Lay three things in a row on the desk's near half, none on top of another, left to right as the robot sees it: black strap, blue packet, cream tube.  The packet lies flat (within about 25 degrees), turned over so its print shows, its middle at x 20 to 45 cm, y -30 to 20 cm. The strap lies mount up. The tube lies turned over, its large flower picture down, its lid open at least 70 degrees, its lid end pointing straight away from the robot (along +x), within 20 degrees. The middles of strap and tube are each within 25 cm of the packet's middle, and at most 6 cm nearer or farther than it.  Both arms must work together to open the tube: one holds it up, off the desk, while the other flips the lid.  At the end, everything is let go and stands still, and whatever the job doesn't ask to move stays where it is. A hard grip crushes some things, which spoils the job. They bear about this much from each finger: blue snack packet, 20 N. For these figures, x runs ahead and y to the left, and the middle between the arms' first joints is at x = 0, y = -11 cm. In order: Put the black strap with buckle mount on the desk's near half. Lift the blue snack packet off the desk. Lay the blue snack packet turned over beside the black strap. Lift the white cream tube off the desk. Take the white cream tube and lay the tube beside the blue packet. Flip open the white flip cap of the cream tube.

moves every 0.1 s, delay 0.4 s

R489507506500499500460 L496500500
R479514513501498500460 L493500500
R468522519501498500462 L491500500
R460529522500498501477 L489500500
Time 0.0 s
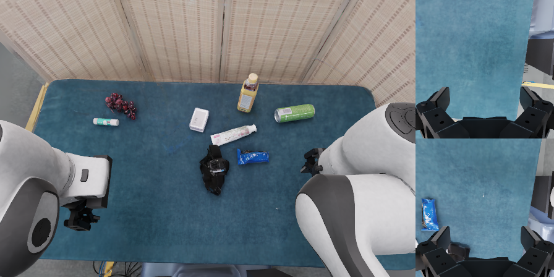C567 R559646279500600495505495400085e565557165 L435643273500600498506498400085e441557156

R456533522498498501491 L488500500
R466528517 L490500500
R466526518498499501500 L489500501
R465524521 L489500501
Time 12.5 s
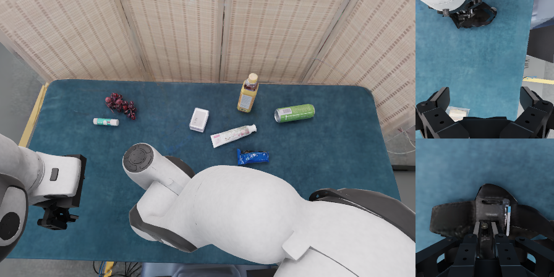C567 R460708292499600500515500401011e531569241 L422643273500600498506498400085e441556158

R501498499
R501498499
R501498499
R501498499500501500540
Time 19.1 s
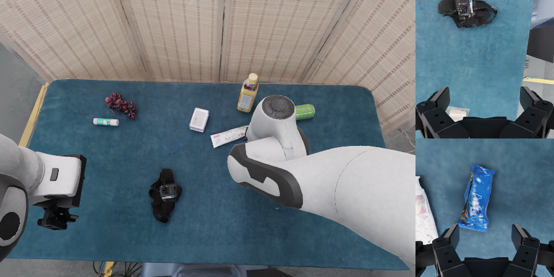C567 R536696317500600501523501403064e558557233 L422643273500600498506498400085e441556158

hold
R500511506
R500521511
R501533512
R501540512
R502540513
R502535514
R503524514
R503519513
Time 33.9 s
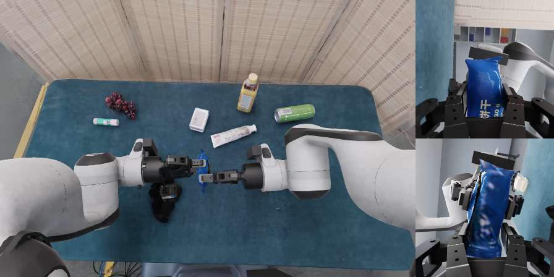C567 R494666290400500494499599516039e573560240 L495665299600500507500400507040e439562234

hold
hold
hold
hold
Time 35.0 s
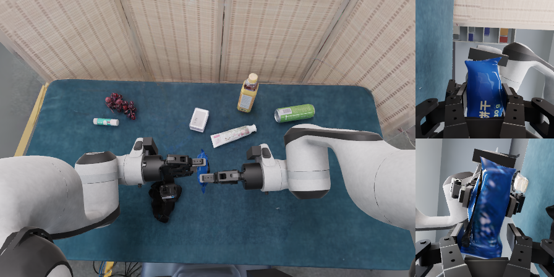C567 R494666290400500493499599516058e573560240 L495665300600500507499400507040e439562235

L500501497
L500500497
L500500498
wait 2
R514500502
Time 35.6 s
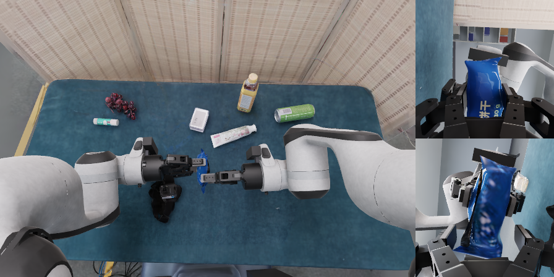C567 R493666290400500493499599516070e573560240 L495665300600500506500400506040e439562235

R527501502
R541500505
R549499507
R550498508
R548498510 L501502499500500504500
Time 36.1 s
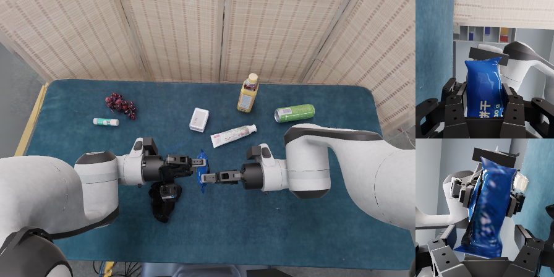C567 R495666290400500492499599517070e573561239 L495665299600500506500400506040e439562235

R546498512 L501505499499500507500
R544499513 L501506499499500509500
R543499516 L502507498499500513500
R544501518 L503507497499500516500
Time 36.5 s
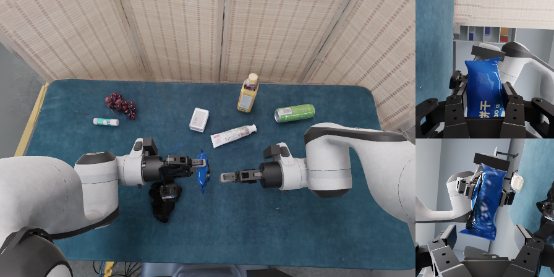C567 R509667291400501493499599517070e577561239 L495665299600500506500400507040e439562235

R543502519498501503500 L504507496498500517500
R542502520498500503500 L504507496497500520500
R540503520498500503500 L504510495496499523500
R527503515498500503500 L503512495496499526500
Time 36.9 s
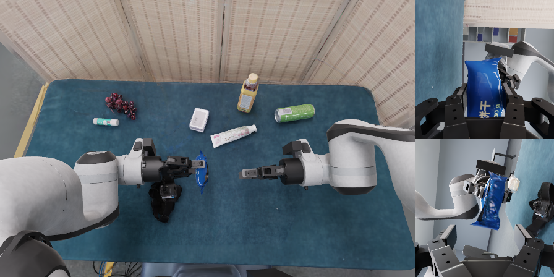C567 R523666294400502493501598517070e582561238 L494669299599509506509401506040e439561233

R514502510 L504512494497499526500
R504502505 L503512494497499526500
R498501502 L503513494497499526500
R498501501 L502514494496498526500
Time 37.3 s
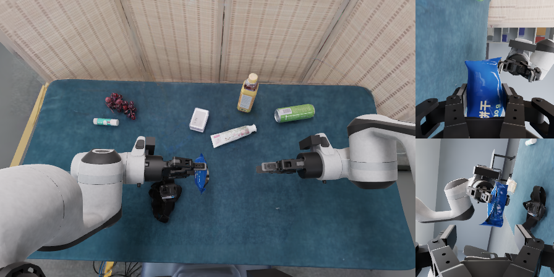C567 R535666298400502494501599517070e586563239 L494674299596526506526404507040e441558228

R498500502 L502514494497498526500
R498501502 L502514494497498525500
R498501502 L502515494497498525500
R498501501 L501515495497498525500
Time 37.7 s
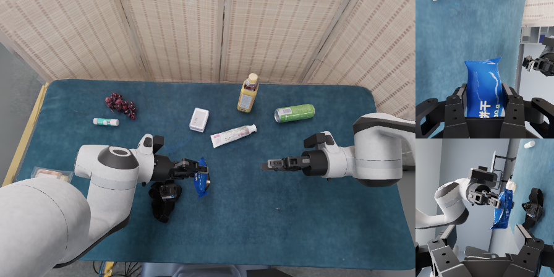C567 R539666300400501494500599516070e589565241 L494681298583555505554416508040e443555220

R498501501 L501515495497497526500
L501515496498497526500
L502516496498497525500
L502518496498497525500
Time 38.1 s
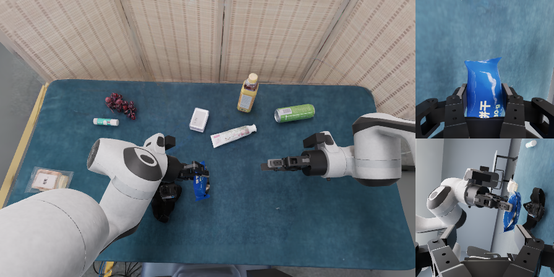C567 R538666300400499494498599516070e589566241 L493687297566575503575434509040e446554216

L502520497498497525500
L501525498498496525500
L502529499499496525500
L502537501499496522500
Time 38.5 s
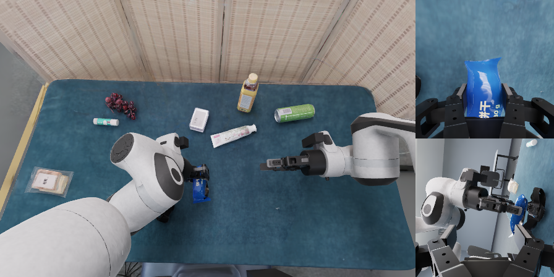C567 R538667301400499493498599515070e590566242 L492691296542591501590458509040e449554215

L502539503500496518500
L503539506500497514500
L503532508500497511500
L503527510501497507500
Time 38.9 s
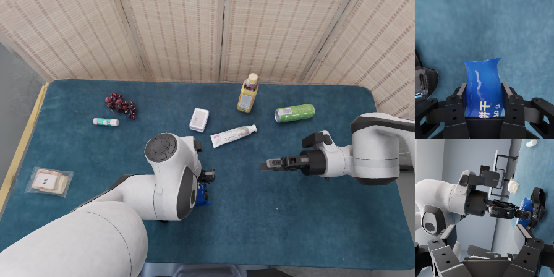C567 R538667301400499493498599515070e590566242 L492696294520598500598481509040e451554216

L504522511501496504500
L504518510502496502500
L504516509502496501500
L504514508502496501500
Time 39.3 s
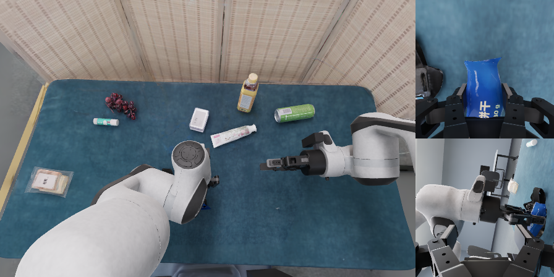C567 R538667301400499493498599515070e590566242 L491706292502600498600498509040e458558223

L505514508501496500500
L506514508501496500500
L506513508501496500500
L506511507501496500500
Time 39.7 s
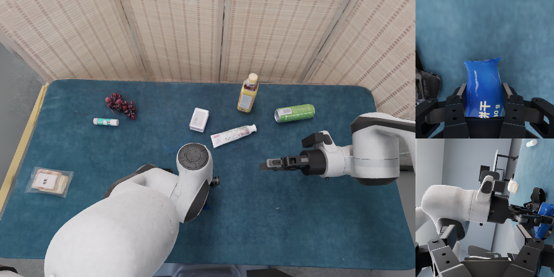C567 R538667301400499493498599515070e590566242 L491711292500600499600500509040e461561226

L507508507501496500500
L507506507501496499500
L507505507501496499500
L507504507501496499500
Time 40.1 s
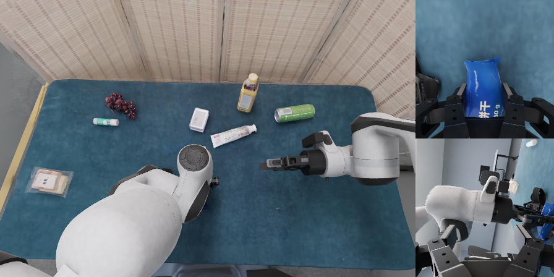C567 R538667301400499493498599515070e590566242 L490713293499600499600501509040e462562228

L507504505501496499500
L506504503
L504503501
L503502499
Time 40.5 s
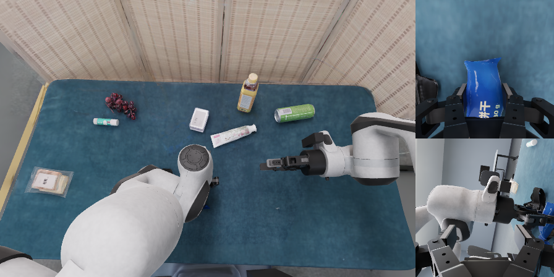C567 R538667301400499493498599515070e590566242 L490714293499600499600501509040e463563229

hold
hold
L499498499
L499498500
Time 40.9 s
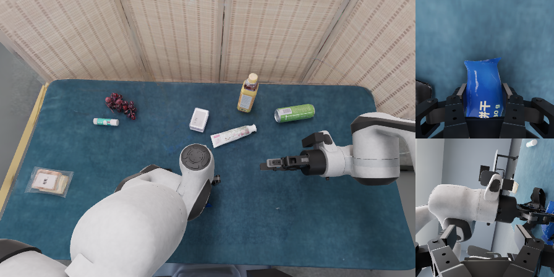C567 R538666301400499493498599516070e590566242 L492715295500600500599500512040e464564230

L498498500
L498498500
L498498500
L499498500
L498498500
L499498500500501500526
L499498500500501500526
L499498499500501500526
L499498499500501500514
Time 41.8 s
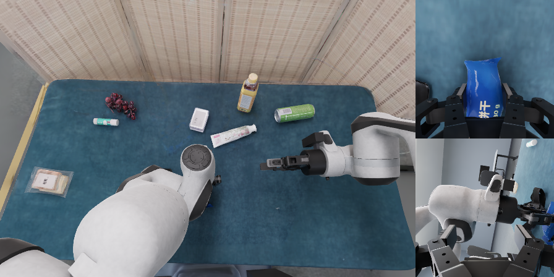C567 R538666301400499493498599516070e589566242 L492716294500600500599500512040e464564230

L499498499
L499498499
L499498499
L499498499
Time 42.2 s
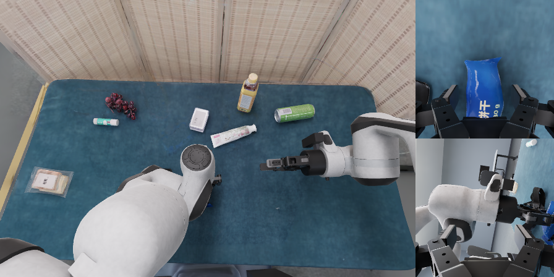C567 R538667301400499493498599515070e589566242 L492716294500600500599500512065e464564230

hold
hold
L499500498
L499500498
L499487498
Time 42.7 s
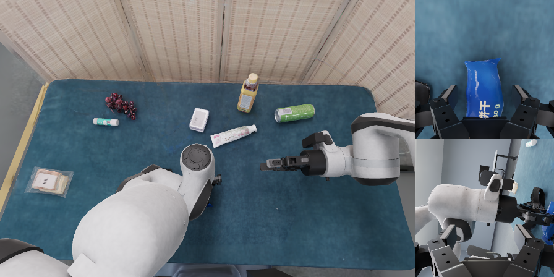C567 R538666301400499493498599515070e589566242 L492715295500600500599500512066e464564230

L499472498
L502452503500503501500
L505437507500507501500
L511441515500514501500
L516452524500520501500
L519471531501524501500
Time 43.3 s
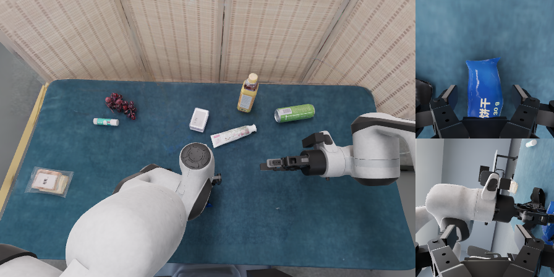C567 R538666301400499493498599515070e589566242 L492712295500600500599500512066e462562228

L520488536500526502500
L521500538500527503500
L523506540500527504500
L524510543500527504500
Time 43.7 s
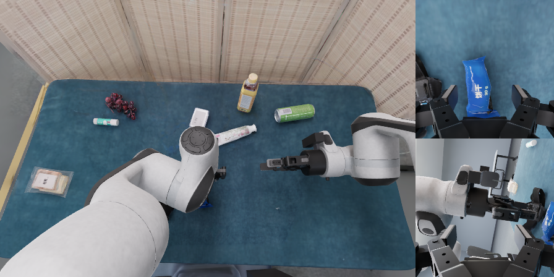C567 R538666301400499494498599515070e589566242 L496695298502600500600498497066e456556219

L523511544499526504500
L523511545499526503500
L522510545499527503500
L523509545500527503500
